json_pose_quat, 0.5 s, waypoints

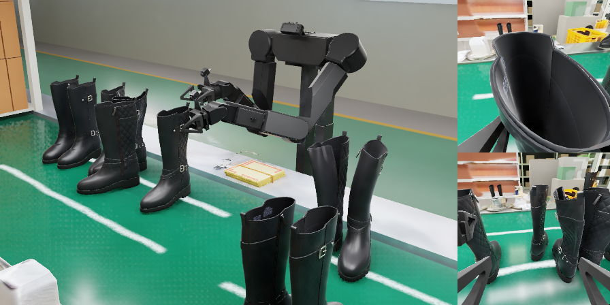R 538 -246 270, 98 -17 -13, -17 -99 0, 100. L 747 -80 237, 97 -16 -20, -17 -99 0, 53. Base. Camera 1894 1203 769, -69 -63 -34, -67 74 0
{"right": {"position": [0.538, -0.246, 0.270], "rotation": [0.056, 0.749, -0.066, 0.656], "gripper": 0.100}, "left": {"position": [0.747, -0.080, 0.237], "rotation": [0.051, 0.773, -0.066, 0.629], "gripper": 0.053}, "base": [0.000, 0.000, 0.000]}

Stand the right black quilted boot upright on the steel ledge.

{"right": {"rotation": [0.057, 0.749, -0.066, 0.656], "gripper": 0.099}, "left": {"position": [0.689, -0.036, 0.303], "rotation": [0.095, 0.756, -0.127, 0.635], "gripper": 0.012}}
